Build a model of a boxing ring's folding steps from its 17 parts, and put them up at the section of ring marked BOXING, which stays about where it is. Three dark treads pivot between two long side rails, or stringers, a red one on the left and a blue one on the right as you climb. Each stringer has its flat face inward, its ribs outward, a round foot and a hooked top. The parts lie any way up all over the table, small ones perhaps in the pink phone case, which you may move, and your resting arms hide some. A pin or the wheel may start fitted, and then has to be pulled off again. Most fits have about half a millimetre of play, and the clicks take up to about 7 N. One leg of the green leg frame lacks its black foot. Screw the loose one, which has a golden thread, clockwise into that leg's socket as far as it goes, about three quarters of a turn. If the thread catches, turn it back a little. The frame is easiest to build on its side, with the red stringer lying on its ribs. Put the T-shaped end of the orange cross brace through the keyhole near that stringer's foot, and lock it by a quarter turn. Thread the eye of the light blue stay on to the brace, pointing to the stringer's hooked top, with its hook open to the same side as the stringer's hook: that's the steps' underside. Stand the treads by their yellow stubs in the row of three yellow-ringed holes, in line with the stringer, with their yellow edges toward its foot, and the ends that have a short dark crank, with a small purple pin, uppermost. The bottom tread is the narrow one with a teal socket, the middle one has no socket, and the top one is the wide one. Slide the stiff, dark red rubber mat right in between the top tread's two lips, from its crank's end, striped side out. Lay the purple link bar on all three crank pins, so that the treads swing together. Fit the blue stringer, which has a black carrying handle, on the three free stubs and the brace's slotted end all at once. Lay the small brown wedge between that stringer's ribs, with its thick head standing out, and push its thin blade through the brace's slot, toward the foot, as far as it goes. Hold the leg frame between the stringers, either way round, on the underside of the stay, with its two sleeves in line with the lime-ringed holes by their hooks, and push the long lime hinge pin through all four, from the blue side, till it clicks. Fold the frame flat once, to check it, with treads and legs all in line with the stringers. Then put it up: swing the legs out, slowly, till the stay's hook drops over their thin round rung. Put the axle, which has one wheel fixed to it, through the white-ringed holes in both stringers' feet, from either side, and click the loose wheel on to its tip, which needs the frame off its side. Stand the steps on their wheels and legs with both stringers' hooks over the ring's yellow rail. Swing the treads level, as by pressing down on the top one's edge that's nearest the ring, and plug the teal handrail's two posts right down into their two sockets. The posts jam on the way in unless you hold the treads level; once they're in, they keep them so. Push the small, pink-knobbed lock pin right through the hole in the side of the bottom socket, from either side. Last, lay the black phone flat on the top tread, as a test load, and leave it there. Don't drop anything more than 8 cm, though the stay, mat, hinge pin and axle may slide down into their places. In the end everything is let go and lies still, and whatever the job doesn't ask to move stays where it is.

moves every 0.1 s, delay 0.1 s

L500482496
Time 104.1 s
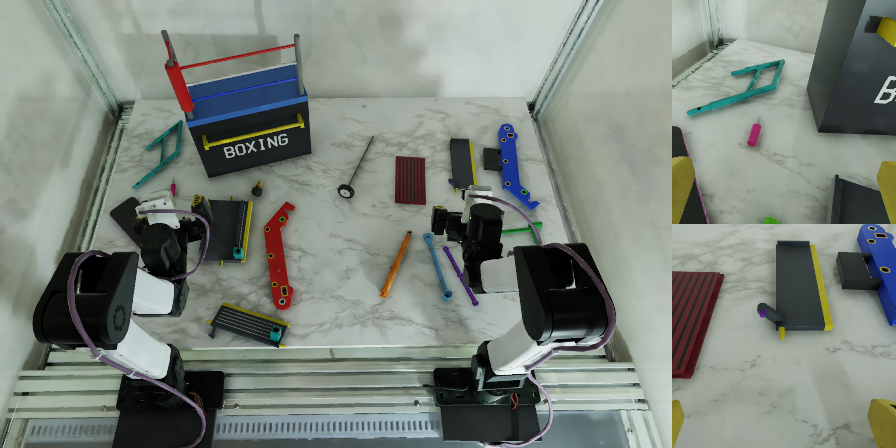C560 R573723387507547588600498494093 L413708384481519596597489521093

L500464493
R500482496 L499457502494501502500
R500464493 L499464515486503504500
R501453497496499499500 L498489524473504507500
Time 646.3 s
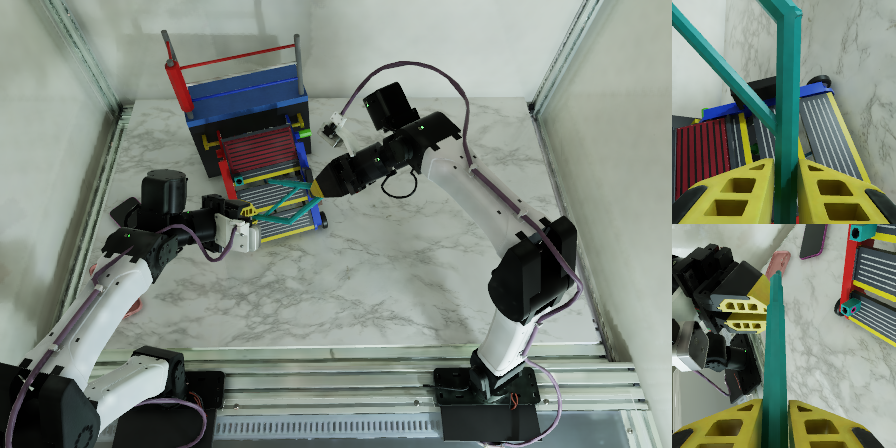C560 R490669363416553489533567566011 L463687360570553549494572431011

R496500504501501501490
R497500503501501500490
R497500503
R498500503
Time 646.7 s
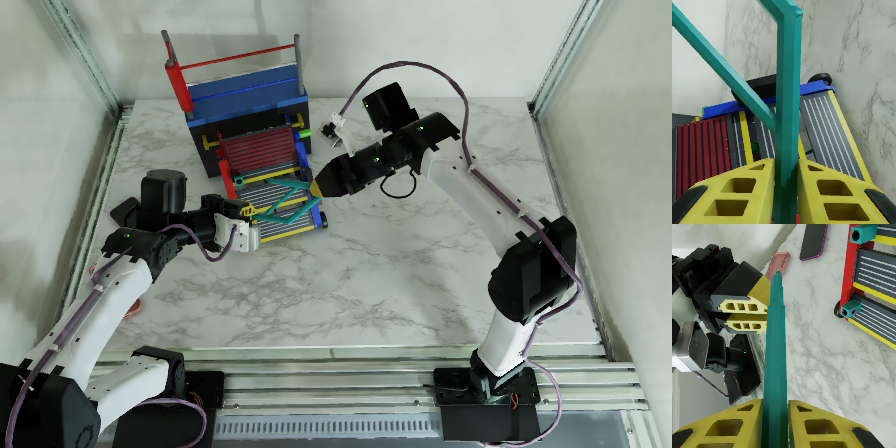C560 R490670363416553489533567566011 L462687360569553549494572431010

R498500503
R499500502
R499500502
R499500502
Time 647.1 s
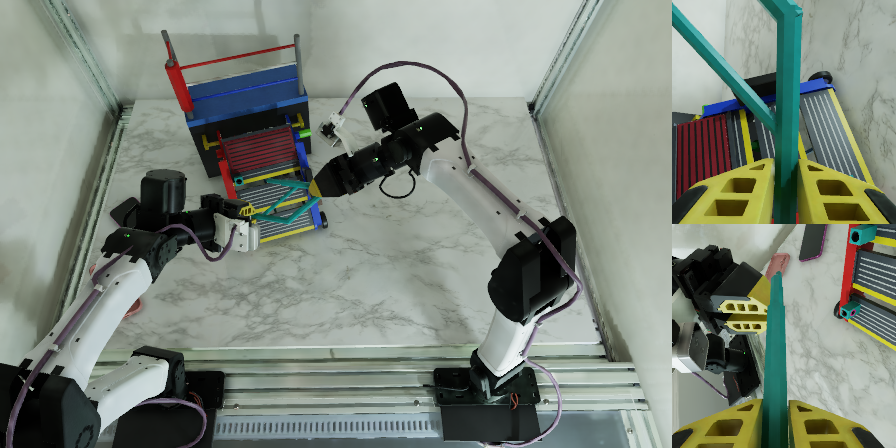C560 R489670363416553489534567566011 L462687360569553549494572431010

R499500502
R499500502
R500500502
R500500502
R500500502
R500500502
hold
L501500499500501500523
L501500499500501500523
L501500499500501500518
R502501495
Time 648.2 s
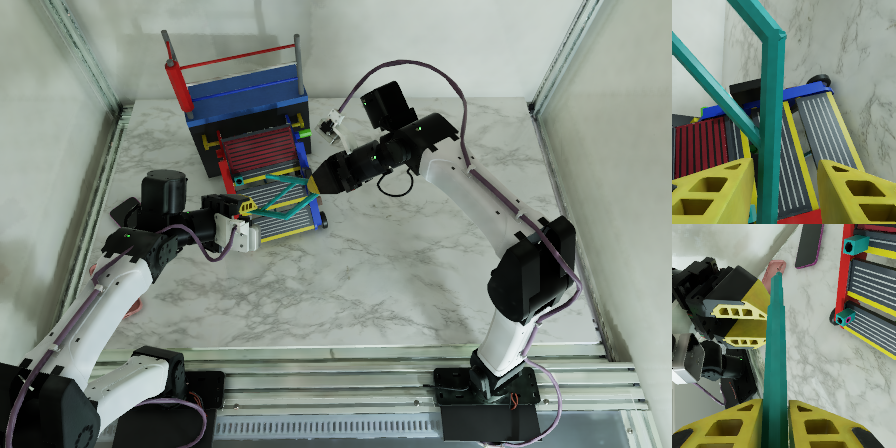C560 R488669365415553492535566567011 L463687360570553549494571430032

R503501494498497500490
R503501494498497500490 L498500501
R503501494498498500490 L491495496
R503500493498498500490 L484490491
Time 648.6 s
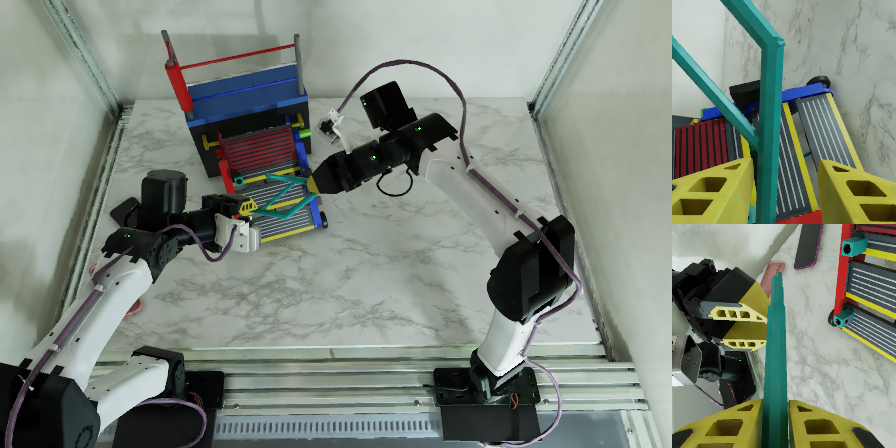C560 R488670365415553492535566567011 L463687360570553548494571430032

R502500493498498500490 L479485487
R502499494498498500490 L477482485
R502502495486505498490 L489483486494497500500
R502504496475512497490 L501486487489492499500
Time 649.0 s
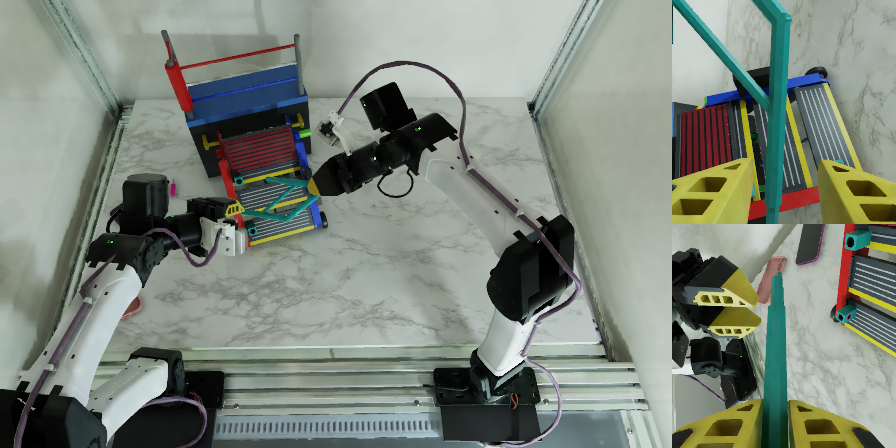C560 R489670364416553490534567566011 L457684357569553550496571430032

R503507499463519494490 L510488491487487498500
R503509501456524492490 L511489496487482498500
R505512503450528490490 L509486505490476498500
R507512505448530488490 L507483511492472497500
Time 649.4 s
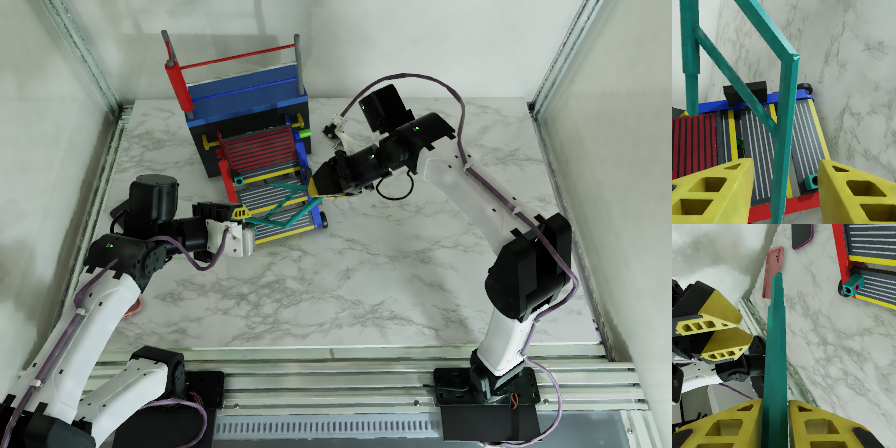C560 R489672363417554486546580537011 L462681352568556547502562422032

R509511506448532488490 L507482514494470496500
R509511506448532487490 L507480518497469495500
R509511504450532487490 L506481520497469494500
R508511504452531487490 L506483522497469494500
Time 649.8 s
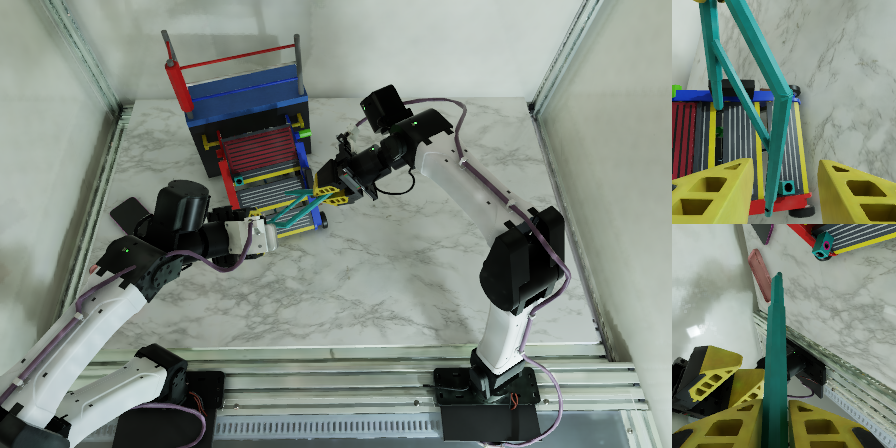C560 R491675364419556484558581490011 L468681349561561550515553417032

R508510503457528488490 L504490522495470495500
R508509503460526488490 L503496520494472497500
R507508503465523489490 L500499517494475498500
R507508503469521490490 L498501515494477500500
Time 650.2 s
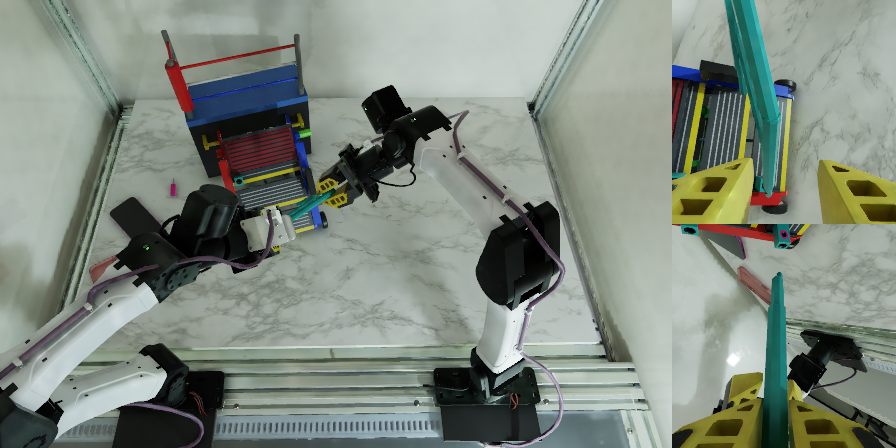C560 R492677365421558481557559442011 L473683350551566555534543416032

R505506502478515493490 L495498513497482501500
R505505501485510495490 L494495512500486501500
R504504501491506496490 L493491512502490501500
R503504501493505497490 L494490511503492502500
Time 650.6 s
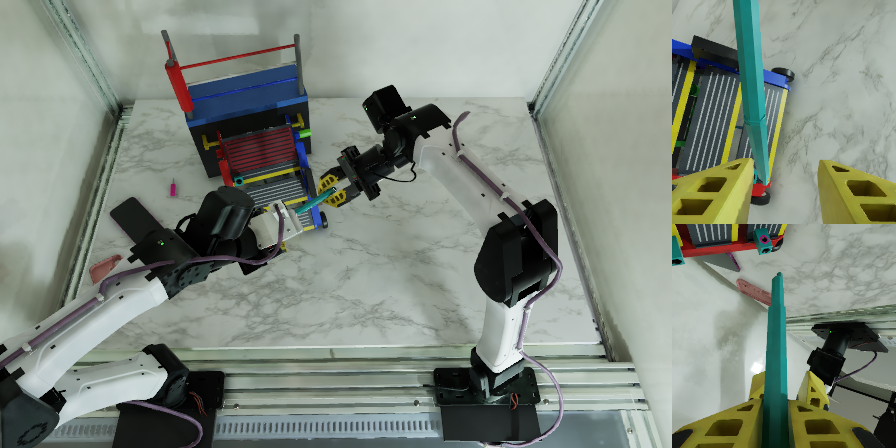C560 R493678365422559481552545427011 L474685351545570556544537418032

R503504502494504497490 L495490511503494502500
R503504502495504497490 L495490511504494502500
R503504502496503498490 L496492509504495502500
R502502501498502498490 L496496506502497502500
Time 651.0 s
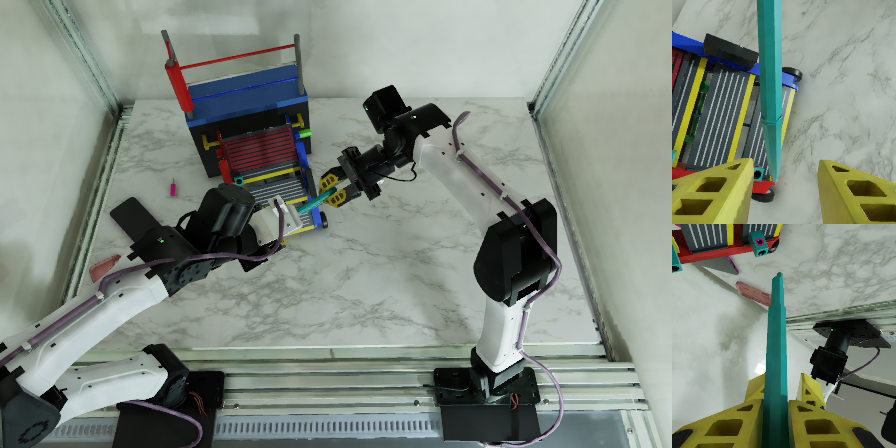C560 R493678365422559480550541424011 L473684353542569558547538421032

R501502500 L498498504
L499499502
hold
hold
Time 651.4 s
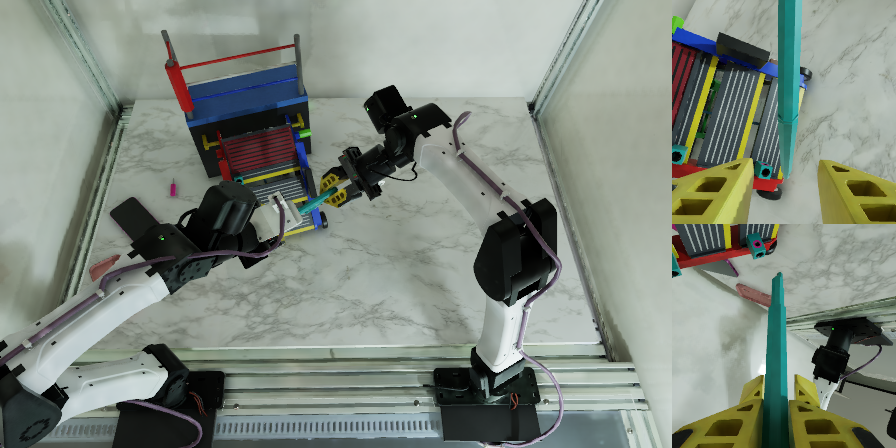C560 R494678365422559480550539422011 L473683354540569560549540422032

hold
hold
hold
hold
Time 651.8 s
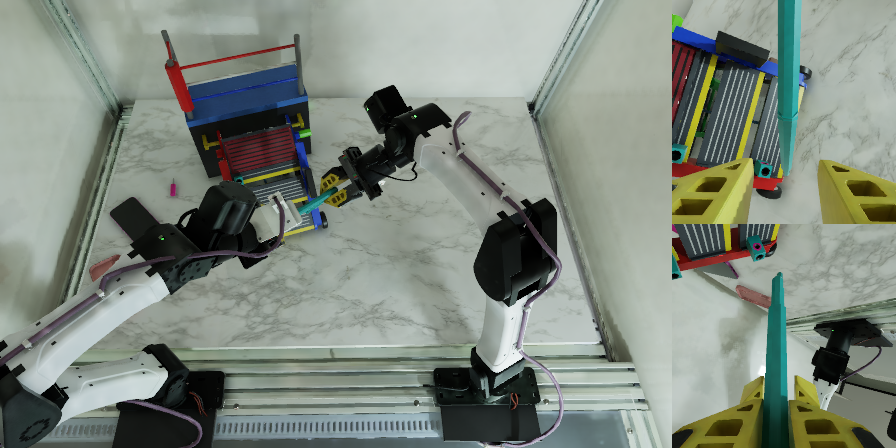C560 R494678366422560480550539422011 L473683354540569560549540422032

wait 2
L503507505
L505514511500500500500
L505514511
L506514513
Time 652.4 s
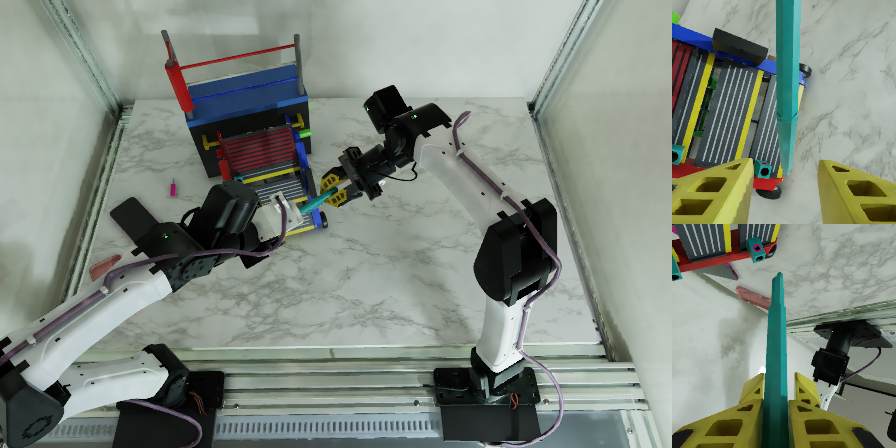C560 R494679366423560481550539422011 L473685355539571559548539422032

L507514513
L508517513
L508518511
L506514508
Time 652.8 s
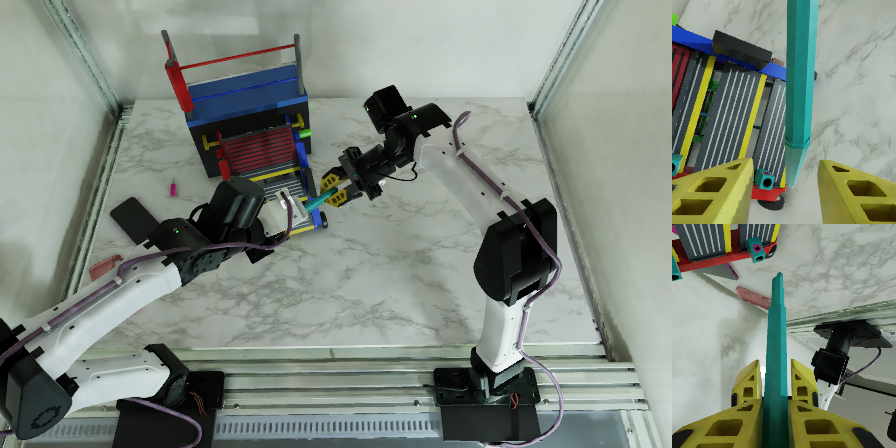C560 R494679366423560481550539422011 L474687358538570560549540422032

L506512507
L505512507
L505514506
L504516506
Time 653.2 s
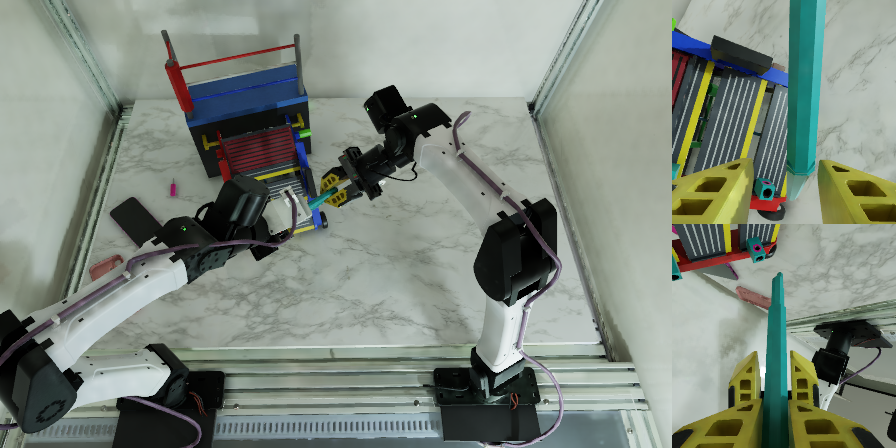C560 R494679366423560481550539422011 L476688360538570561549540423032

L505516506
L505515506
L504513505
L503511503
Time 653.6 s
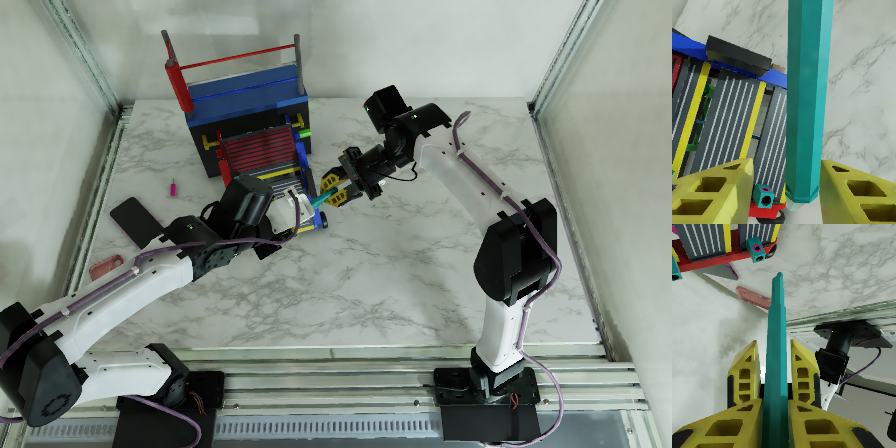C560 R494679366423560481550539422011 L477691362538570561549540423032

L502510501
L501510500
L501510500499501498468
L501510500499501498468
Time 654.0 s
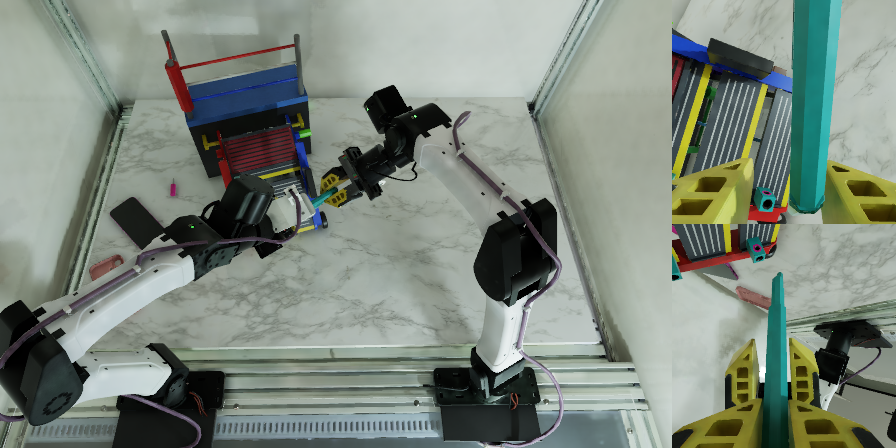C560 R494679366422560481550539423011 L477691362539569561549540423022

L500507501500500499488
R501499498 L498506501500499500490
R500499497 L498504500499499501490
R500499497 L497504500499499501490
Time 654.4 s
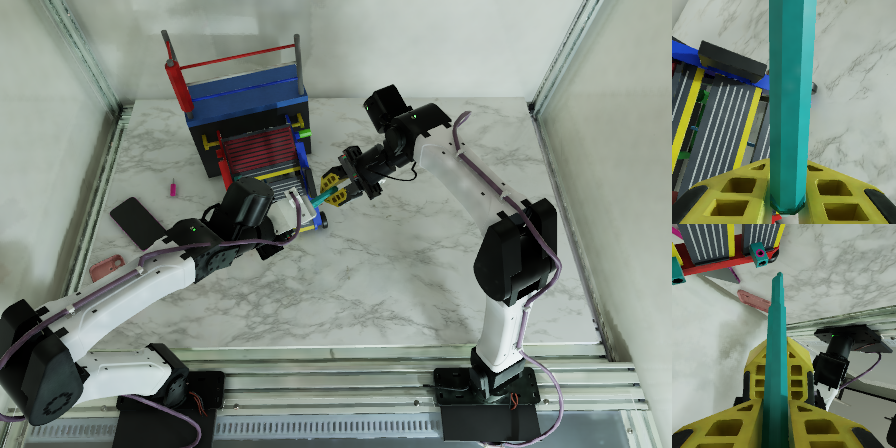C560 R494679366423561482550540423011 L478692362541568561549540422010

R499498497 L497503500
R500498497 L497503500
R499498497 L497504500
R500498497 L498503499
R499498497 L498503499
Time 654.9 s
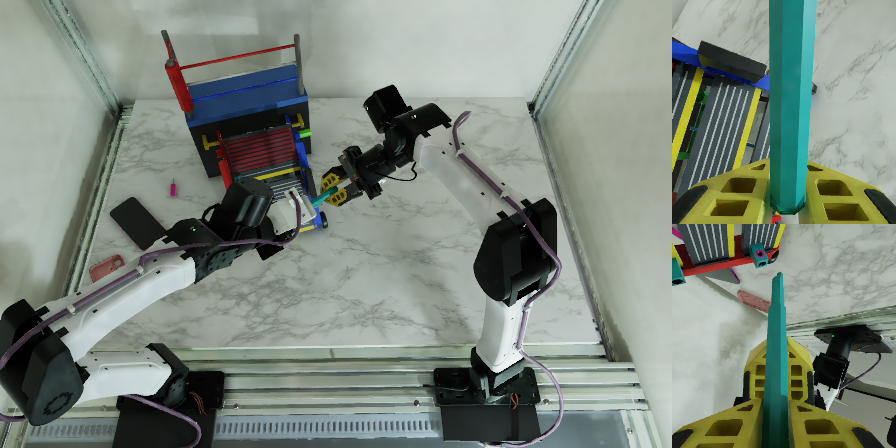C560 R494679366423561482550540423011 L478692362541568560549539422010

R500498497 L498503499
R499498497 L498503499
R500498497 L498503499
R500498497 L498503499
R500498497 L498502499
R499498497 L498502499
R499497497 L498502500
R500498497 L498502500
R500497498 L498502500
R500498498 L498502500
R499498497499499501518 L498502500
R499498497499499501518 L498502500
R500498499500500501515 L498501500
R501503510506502498500 L505494500
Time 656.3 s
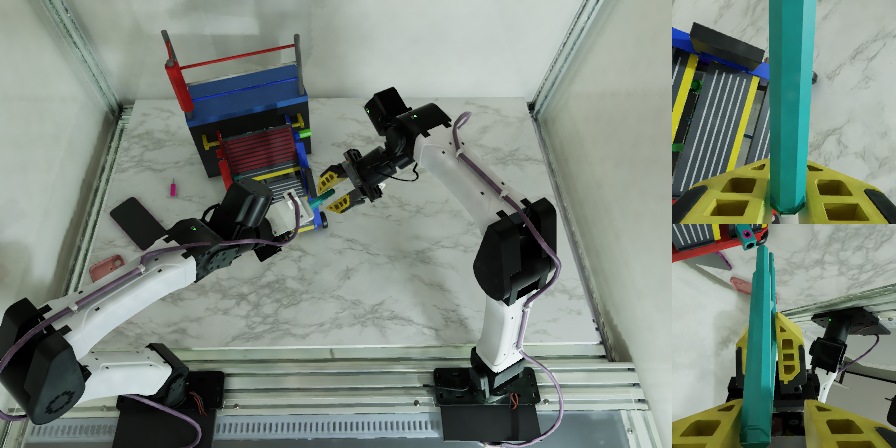C560 R494678363421557476550535421027 L476695362538572559549539422010

R501505513508502497500 L508488501503502496490
R501505513508502496500 L508488501503502496490
R511498514508502496500 L508488501503502496490
R521490516507502496500 L508488502503502496490
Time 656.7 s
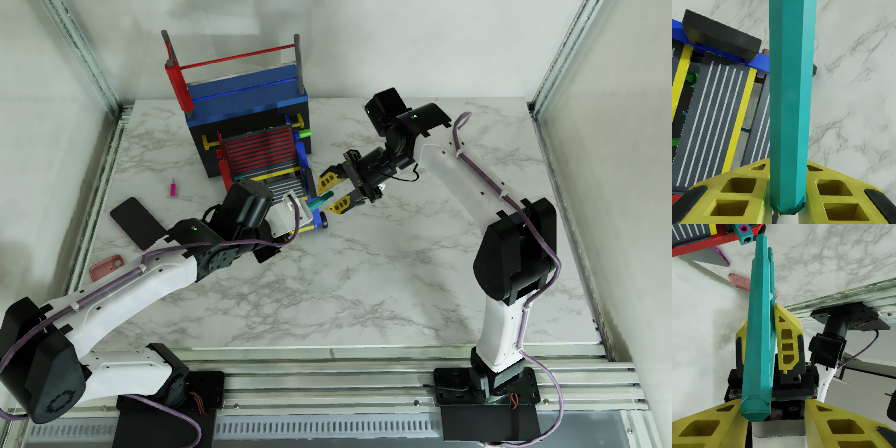C560 R494677363421557476550536421027 L475696362537572558549538422010

R529484515506502497500 L507488502503501496490
R535485512502501496500 L507488502503501496490
R524501524518495496500 L489479496498485491490
R512514537535489497500 L470471489492469486490
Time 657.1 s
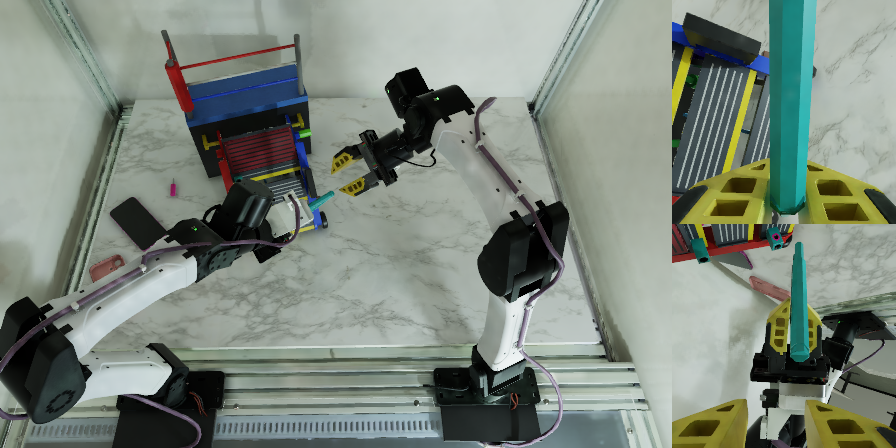C560 R500669368420557483547544424027 L476696362537572559549539422010

R498524544547483497500 L460470491492460485490
R488524550555480498500 L456477494492456487490
R478525546556479499473 L461494504495457493490
R471526541555478500473 L467504512497459498490
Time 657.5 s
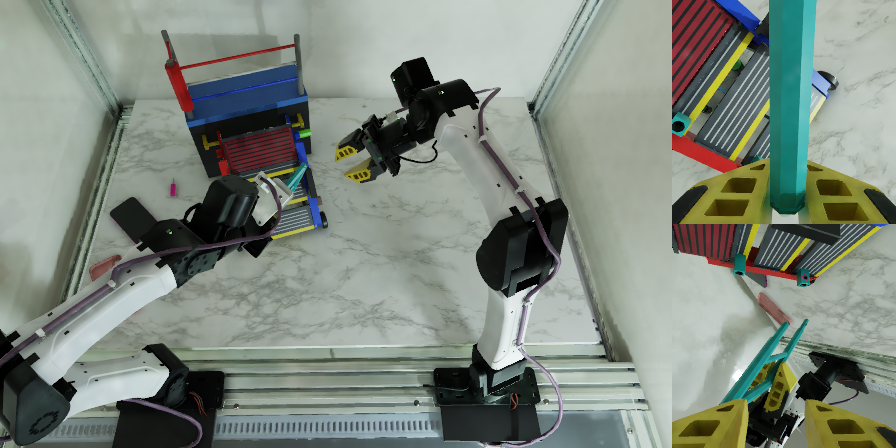C560 R501670378420560495556570456019 L469684361529567568578525442010

R462527528551478500490 L473504522503461499490
R458525521549478502500 L478502530507462500490
R459526516545480503500 L478497533511463497490
R462523513543482504500 L480490535515463493490
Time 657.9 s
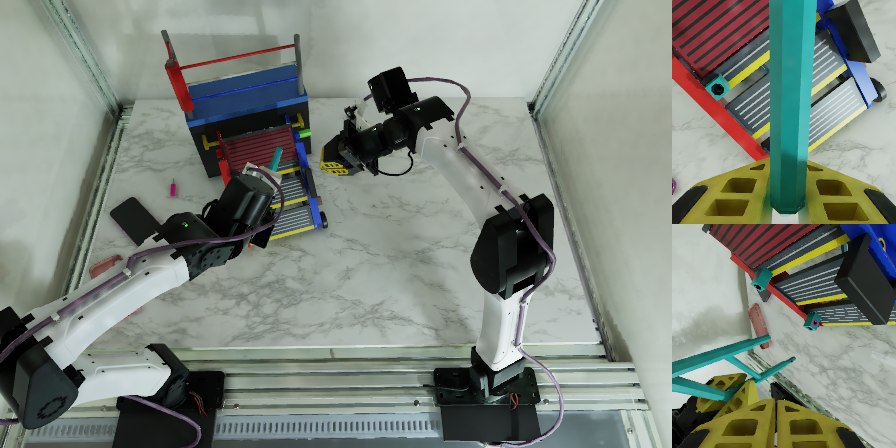C560 R491677382419558502558581503000 L463686367506566574593524471010

R468520511540486504500 L477483533517463488490
R471517509537488505500 L475479530518463485490
R477512509534491505500 L473478524517465483490
R481505509532493505500 L469479520516467482490
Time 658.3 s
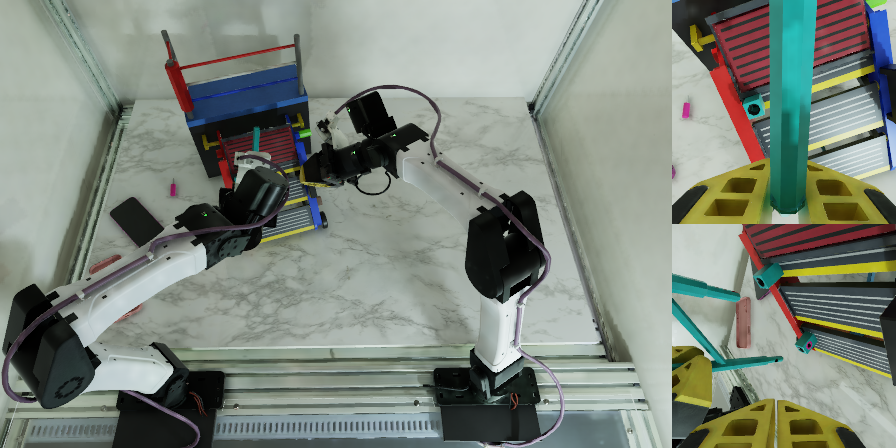C560 R482687380416555503552578536000 L460682375489557582599514503010

R487498511525497504500 L474486514512475488490
R492493511519500504500 L481492509508483494490
R496489511515501503500 L488497505504489498490
R498491509512502502500 L490499504502492501490
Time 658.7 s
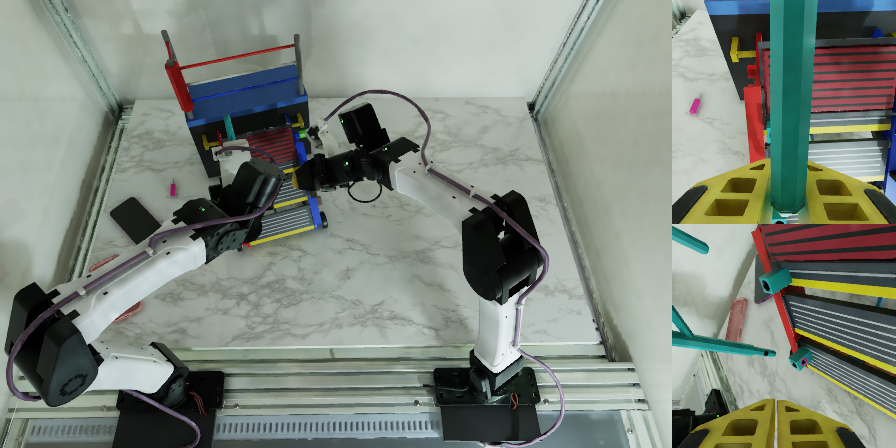C560 R478690380415552506548573550000 L455678378480551584597500523010

R499492508510502502500 L491499504501493502490
R499492507509502502500 L491500504501494503490
R499492506508502502500 L492501502500495503490
R498491504506501502500 L492502500500497502490
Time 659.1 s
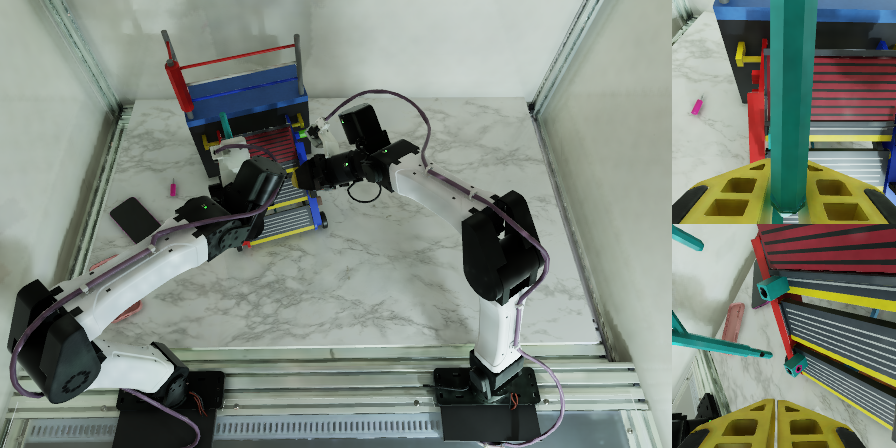C560 R478690382414551509547570553000 L454677379477549584596498527010

R498492503504501501500 L495502500
R499496501 L497502499
L499502499
L500502498
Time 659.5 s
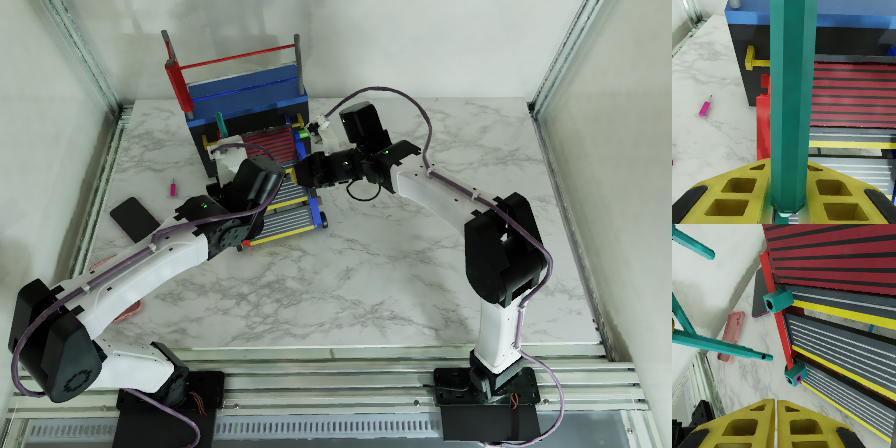C560 R478687383414549512547568556000 L452677380474548584595499530010

L500503498
L500503499
L500503499
L500502499
L500502499
L500503499
L500502499
L501504499
L503506500500501499490
L503509500
L503512500
L503512500499501499490
L503511500
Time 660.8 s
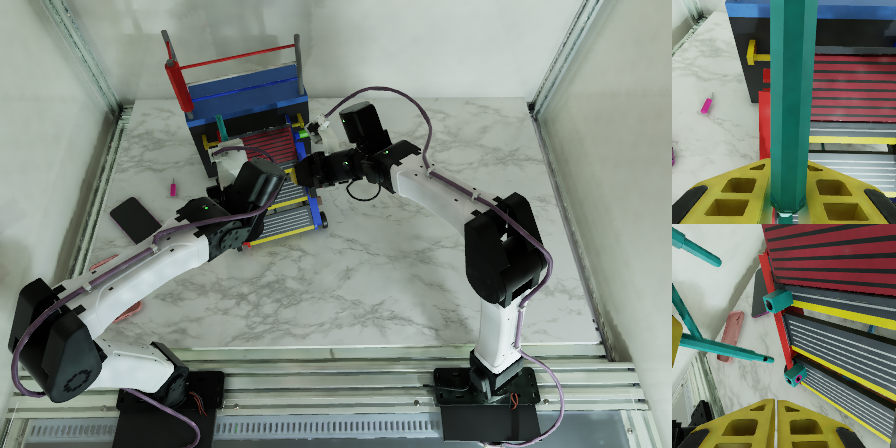C560 R478687383414549513547568556000 L452679379474549583595500530010

L503509500500501498490
L503509500
L504505501
L505503502
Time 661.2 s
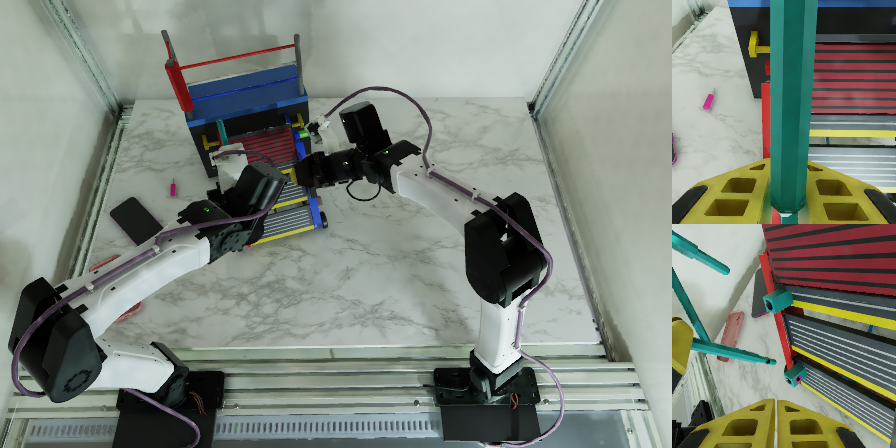C560 R478687383414549513547568556000 L452681379473550583595502530010

L505502502501501497490
L505502502
L505503502501501497490
L504503502
L504503501
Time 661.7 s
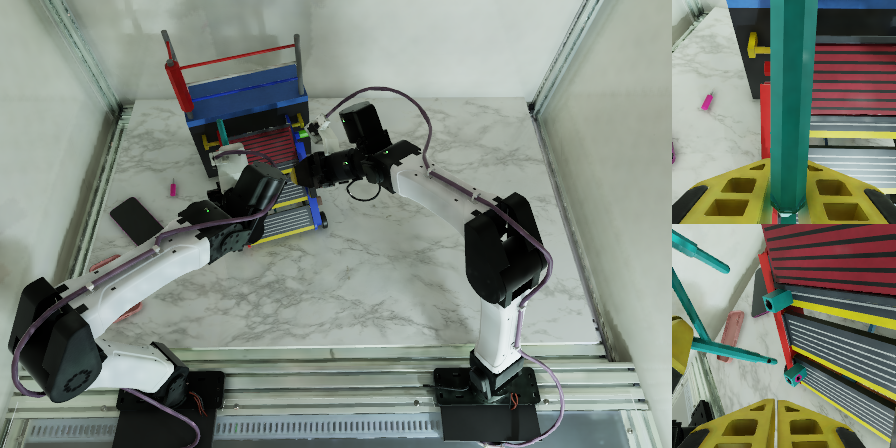C560 R478688383414550512547568556000 L452681379473549583595501530010

L503502501
L502501501
L502502500
hold
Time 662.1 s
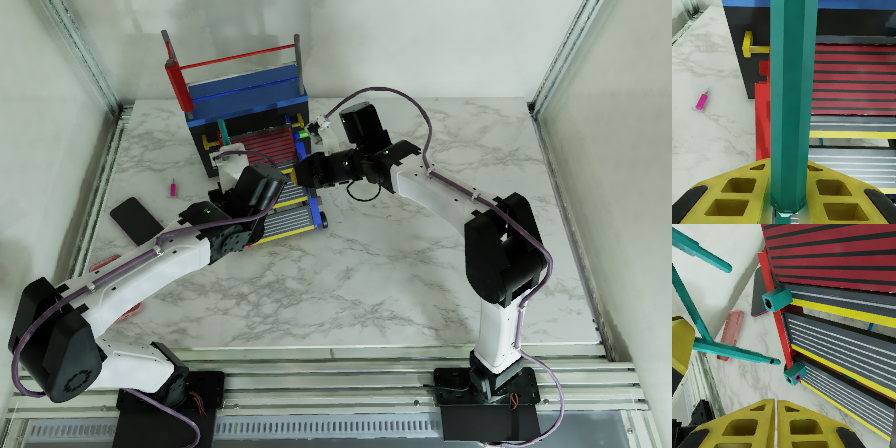C560 R478688383414550512547568556000 L453682379475549583596499529010

hold
hold
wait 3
R495503529507516495500
R490507557514532490500
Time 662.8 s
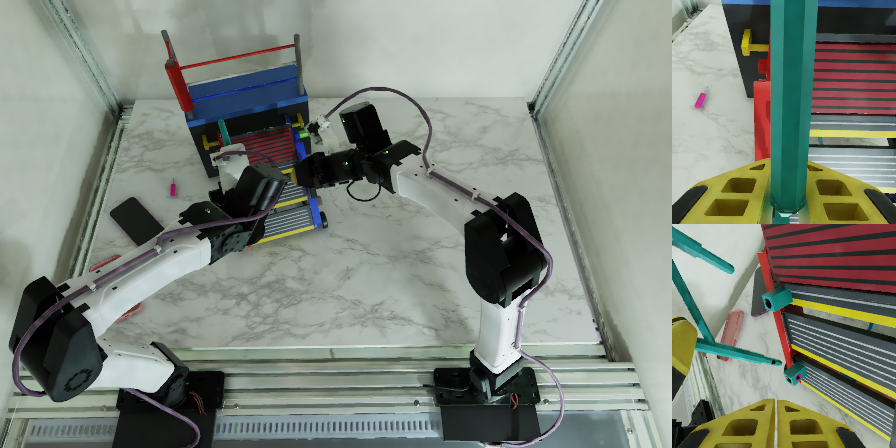C560 R478688383415550513548568556000 L453682379475550583596499529010

R486505575513540488500
R484505584510543488500
R478494577510535496500
R475484564512526500500
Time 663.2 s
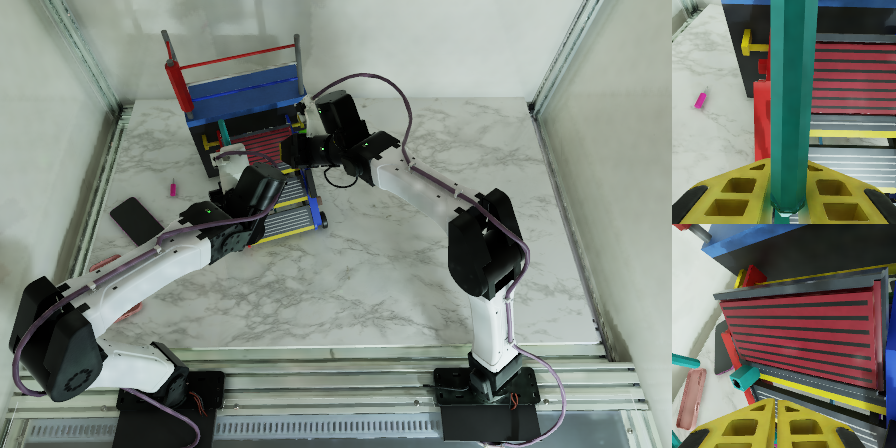C560 R471684400427553543568556546000 L453682379475550583596499529010

R479493539509515501500
R483505523506509501500
R492529513500506498500
R496542513497505496500
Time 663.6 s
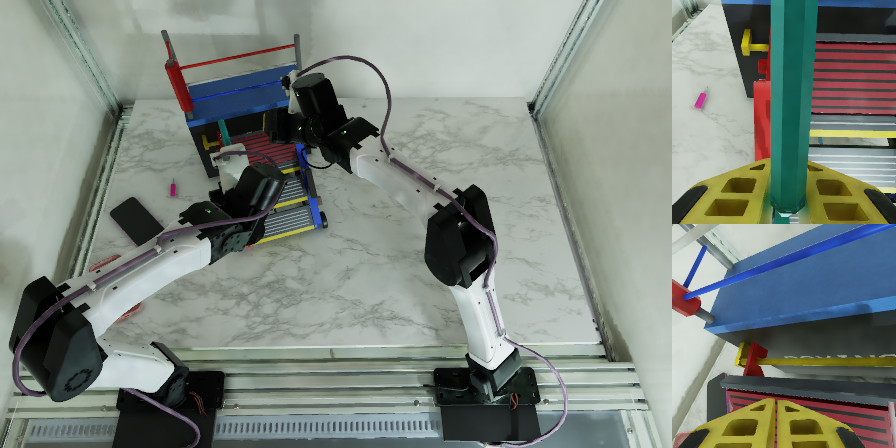C560 R465677410432546557573554543000 L453682379475550583596499529010

R496540517498504497500
R495536519499504498500
R495531521501504499500
R495524523502504501500
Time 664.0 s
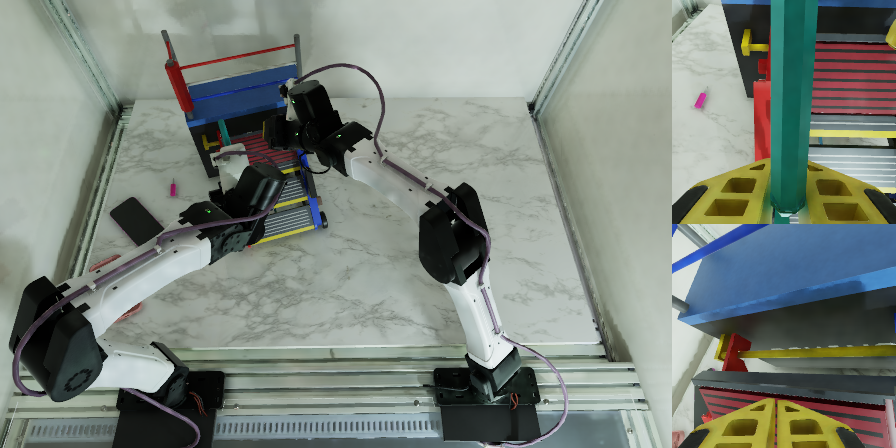C560 R464685411434551556575552540000 L453682379475550583596499529010

R495518523503504502500
R495514522504504502500
R496517520503504501500
R498521519502504501500
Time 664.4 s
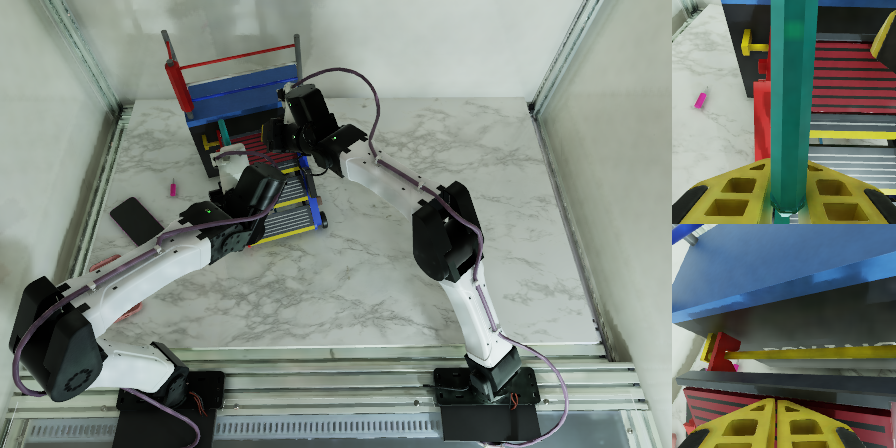C560 R463688413435552555575552540000 L453682379475550583596499529010

R499520517502504500500
R500519516502504500500
R500518516502504500500
R500518515502504500500
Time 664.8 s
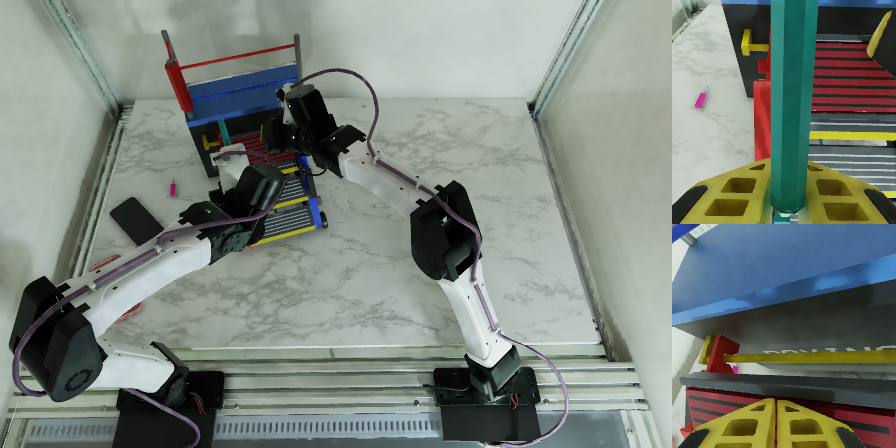C560 R462689413434551556575552540000 L453682379475550583596499529010

R500518515501504500500
R500518515501504500500
R501517514501504500500
R502511509
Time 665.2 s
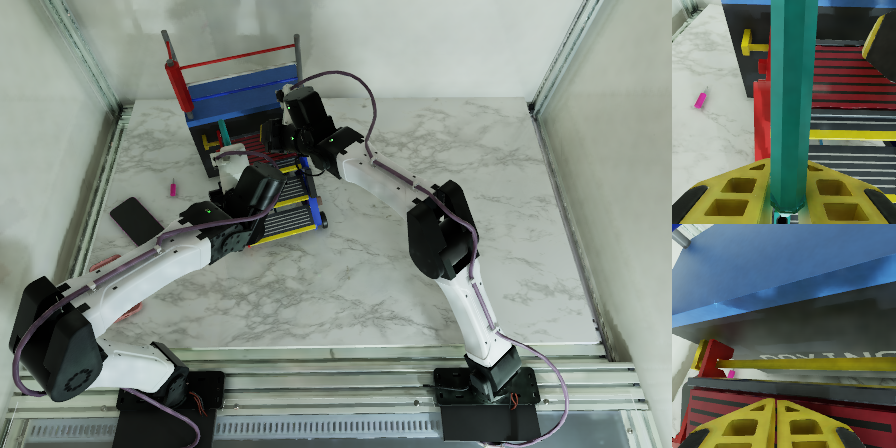C560 R461691415435550557575552540000 L453682379475550583596499529010

R503508505
R503508502
R503508501
R503508500
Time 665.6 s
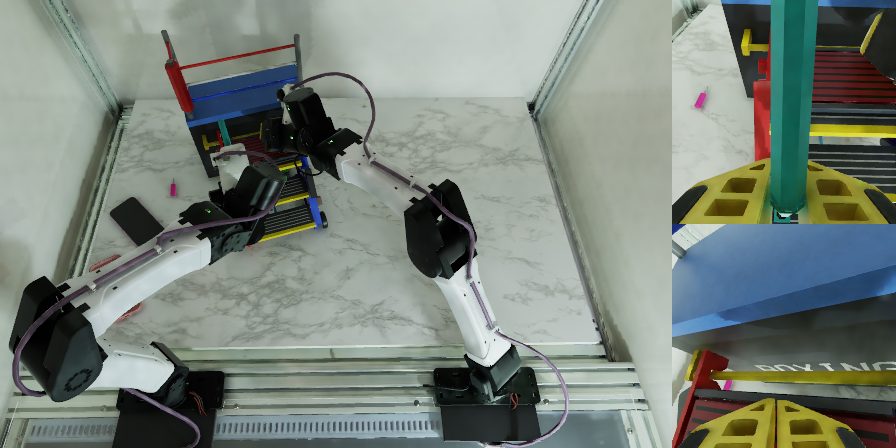C560 R461691417435548559575553540000 L453682379475550583596499529010

R503508500
R503508500
R503508500
R503508500
R503508500
R502508500
R502508500
R502507499
R502507499
R502507499 L500500501
R502507499498500498500 L501501502501500499490
R502506499 L501503501
R501505499 L502504501
R501504499 L502503502
R501504499 L503501503
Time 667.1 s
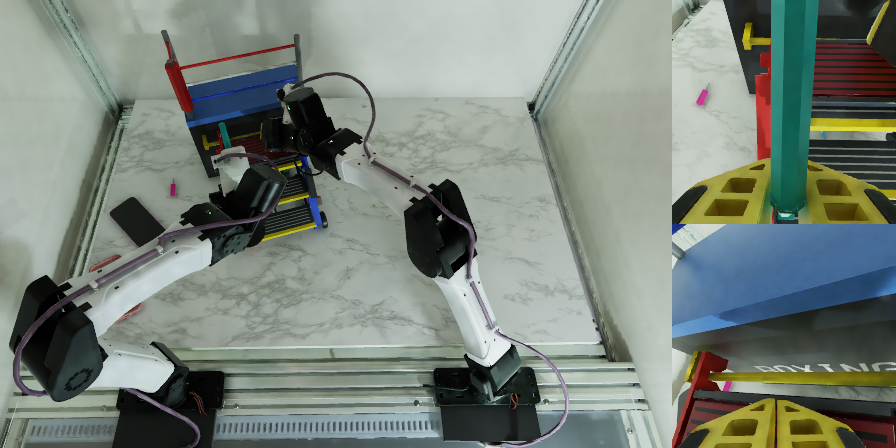C560 R461691417435548559575553539000 L452684379475551582596501529010

R501505498 L503500504503500498490
R501505497 L503501504503500498490
R501504497 L502502504
R501504497 L502503503
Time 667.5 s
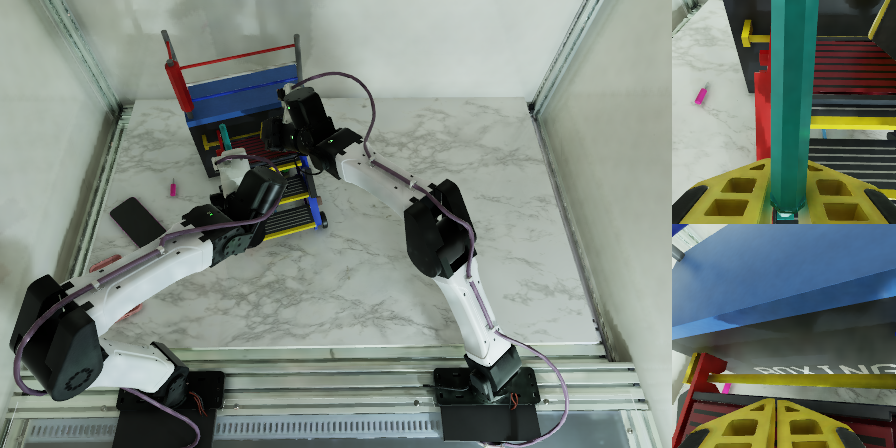C560 R461691418435548560575553539000 L452685379475550583596500529010

R500503498 L502503502501500499490
R500503498 L501505501
R500503498 L501503501
R500503498 L501502501
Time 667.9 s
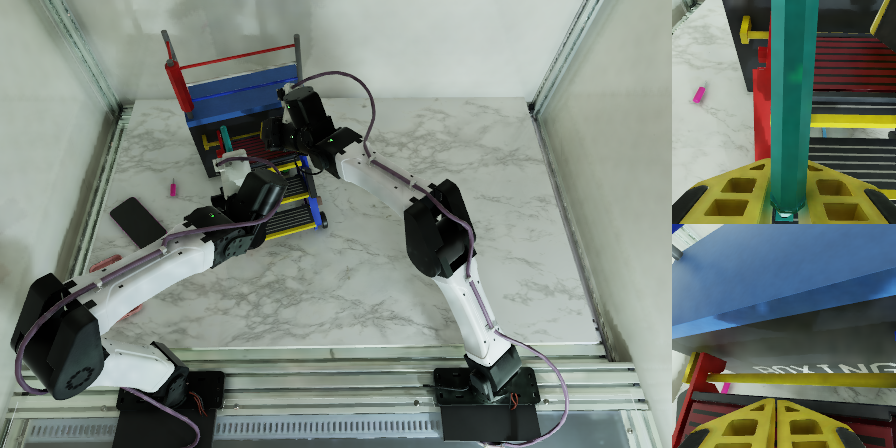C560 R461691418436549559576553539000 L453686379475550583596500529010

R500503498
R500503498
R500502498
R500502498
R500502498
R500502498
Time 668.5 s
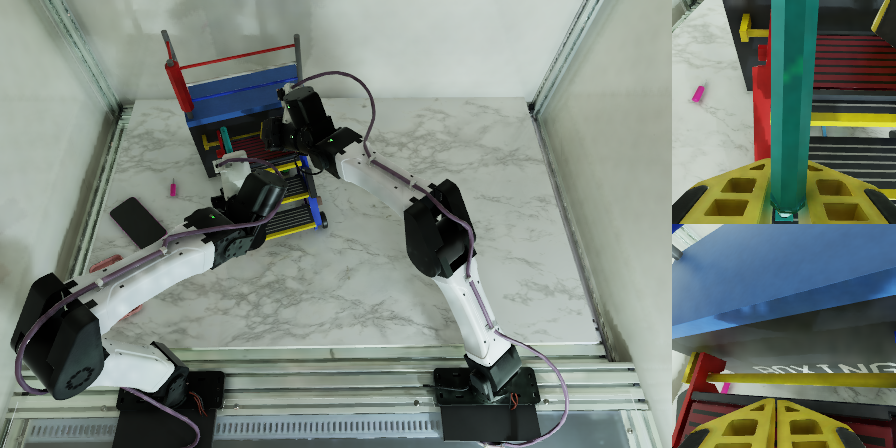C560 R461691418436549559576553539000 L453687379475550583596500529010

R500502498
R500502498
R500502498
R500502498
R500502498 L501498501
R500502498 L502500502
R500502498 L503501504503500498490
R500502498 L503504504503500498490
R500502498 L503505503503500498490
